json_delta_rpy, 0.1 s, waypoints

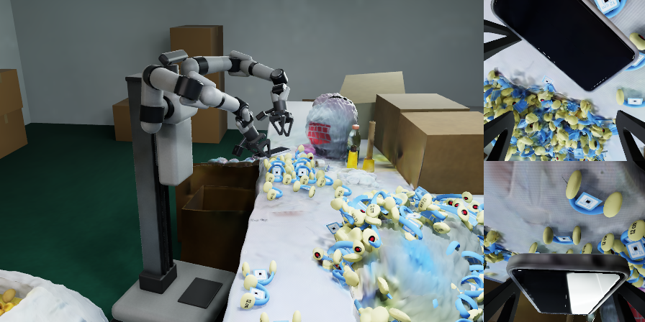R 359 79 216, 43 30 -85, -77 62 -17, 79. L 429 142 297, 26 -33 -91, 7 94 -32, 89. Camera 881 -1586 820, -33 88 -34, 94 35 0

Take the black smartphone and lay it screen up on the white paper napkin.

{"right": {"position": {"x": -0.1, "y": -0.1, "z": -0.4}, "rotation": {"roll": -0.1, "pitch": 0.0, "yaw": -0.4}, "grip": 0.42}, "left": {"position": {"x": 7.7, "y": 2.5, "z": -5.0}, "rotation": {"roll": -1.3, "pitch": 3.8, "yaw": 6.7}, "grip": 1.00}}
